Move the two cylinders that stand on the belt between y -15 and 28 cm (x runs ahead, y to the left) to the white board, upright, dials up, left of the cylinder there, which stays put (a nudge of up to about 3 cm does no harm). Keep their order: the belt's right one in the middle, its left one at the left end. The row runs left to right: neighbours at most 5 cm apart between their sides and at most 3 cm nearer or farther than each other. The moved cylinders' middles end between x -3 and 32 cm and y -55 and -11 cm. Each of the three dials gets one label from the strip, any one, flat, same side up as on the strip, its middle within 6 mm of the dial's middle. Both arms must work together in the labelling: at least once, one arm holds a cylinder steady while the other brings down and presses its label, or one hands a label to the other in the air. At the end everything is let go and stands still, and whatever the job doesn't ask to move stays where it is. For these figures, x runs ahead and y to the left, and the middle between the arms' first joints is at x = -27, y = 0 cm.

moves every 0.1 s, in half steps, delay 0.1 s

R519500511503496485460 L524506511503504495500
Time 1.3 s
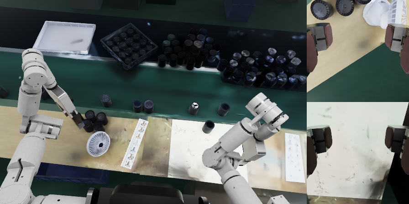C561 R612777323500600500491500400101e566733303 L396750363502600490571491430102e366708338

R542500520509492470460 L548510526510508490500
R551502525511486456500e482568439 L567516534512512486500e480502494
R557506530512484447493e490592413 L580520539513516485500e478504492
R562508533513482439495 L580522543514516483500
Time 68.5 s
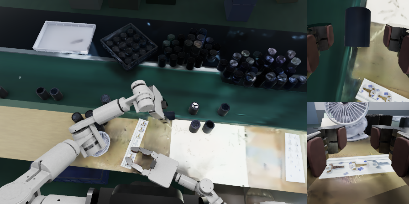C561 R466799329411506546546504589052e613772216 L522793391534593515504514401101e418717335

R500500500500500500506
hold
hold
R500498500500500500507
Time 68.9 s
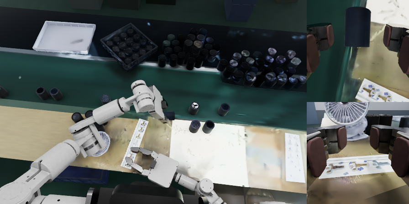C561 R466799329411506546546504589058e613772216 L522793391534593515504514401101e418717335

hold
hold
R500500500500500500505
hold
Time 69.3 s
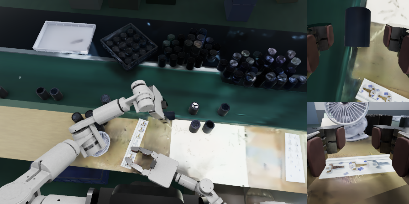C561 R466799329411506546546504589057e613772216 L522793391534593515504514401101e418717335

hold
hold
hold
hold
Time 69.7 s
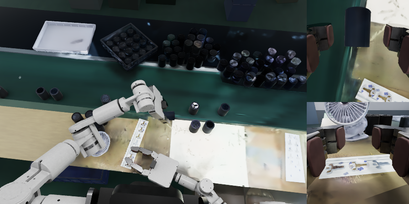C561 R466799329411506546546504589053e613772216 L522793391534593515504514401101e418717335

hold
R500500500500500500507
hold
hold
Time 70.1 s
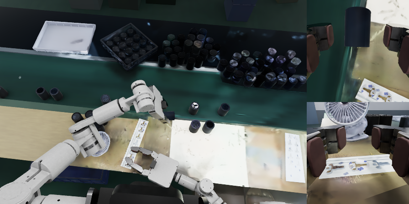C561 R466799329411506546546504589051e613772216 L522793391534593515504514401101e418717335

R500500500500500500506
hold
hold
R500500500500500500505 L503522507500502500500
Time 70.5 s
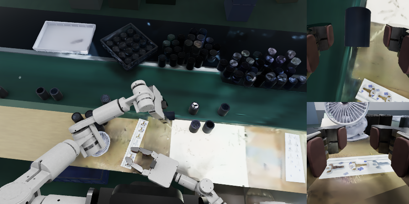C561 R466799329411506546546504589055e613772216 L522793391534593515504514401101e418717335

L505544513
L509554511
L514554507
R500500500500500500506 L515544503
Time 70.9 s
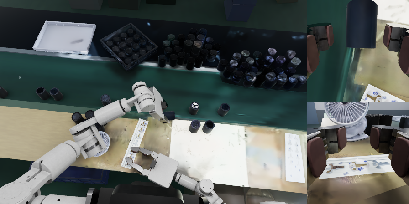C561 R466799329411506546546504589058e613772216 L523803394534593514504514401101e419719334

L512536504
L506520502
R500500500500500500507 L501506498
hold
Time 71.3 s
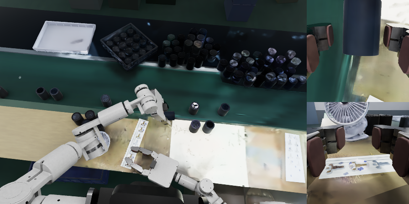C561 R466799329411506546546504589056e613772216 L525808395534593514504514401101e421720333

hold
R500500500500500500505
hold
hold
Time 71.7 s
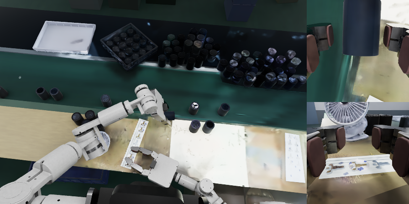C561 R466799329411506546546504589052e613772216 L525808395534593514504514401101e421720333

hold
R500500500500500500505
hold
hold
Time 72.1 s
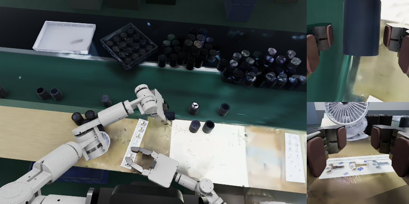C561 R466799329411506546546504589051e613772216 L525808395534593514504514401101e421720333

R500500500500500500505
hold
hold
R500500500500500500506
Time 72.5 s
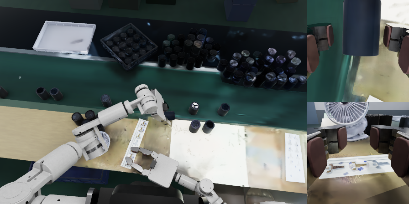C561 R466799329411506546546504589057e613772216 L525808395534593514504514401101e421720333

hold
hold
R500500500500500500505
hold
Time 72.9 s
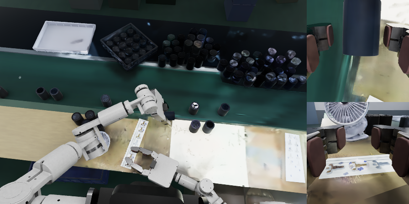C561 R466799329411506546546504589057e613772216 L525808395534593514504514401101e421720333

hold
hold
R500500500500500500505
hold
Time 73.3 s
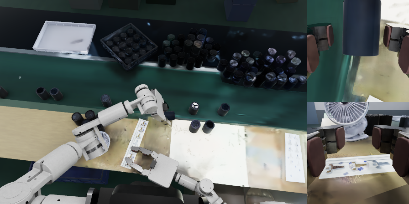C561 R466799329411506546546504589055e613772216 L525808395534593514504514401101e421720333

hold
R500502500500500500506
R500500500 L500500500500502500460
L500500500500502500460
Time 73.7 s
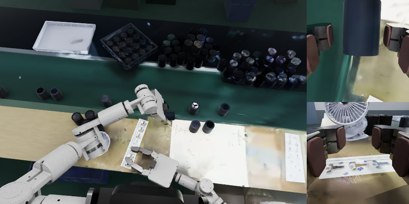C561 R466799329411506546546504589051e613772216 L525808394534593514503514401068e421720333

R500500500500500500505 L500500500500500500460
L500500500500500500460
L500500500500500500469
L500500500500500500475
